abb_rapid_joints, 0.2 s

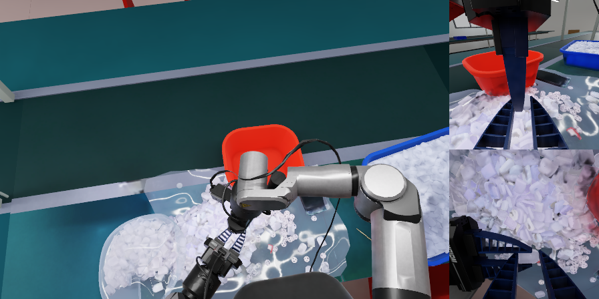R joints -86 -41 79 -96 89 -76 119, 323 -37 116, -9 8 -99, 69 -71 -12, 30. L joints -15 42 -72 -103 -101 34 -35, 315 -31 104, 70 -71 -6, -71 -70 0, 21. Camera 120 49 1102, 42 -7 -91, -17 -99 0
T_ROB_R: MoveAbsJ [-86.2,-41.1,79.5,-96.3,89.1,-75.8,119.2], vmax, fine, tool0;
T_ROB_R: g_MoveTo 30.1;
T_ROB_L: MoveAbsJ [-14.9,41.9,-71.7,-103.5,-101.3,33.8,-35.4], vmax, fine, tool0;
T_ROB_L: g_MoveTo 21.3;

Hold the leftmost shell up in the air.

T_ROB_R: MoveAbsJ [-86.2,-41.1,79.5,-96.2,89.1,-75.8,119.2], vmax, fine, tool0;
T_ROB_R: g_MoveTo 43.3;
T_ROB_L: MoveAbsJ [-14.8,42.0,-71.5,-103.8,-101.0,33.6,-35.0], vmax, fine, tool0;
T_ROB_L: g_MoveTo 12.5;
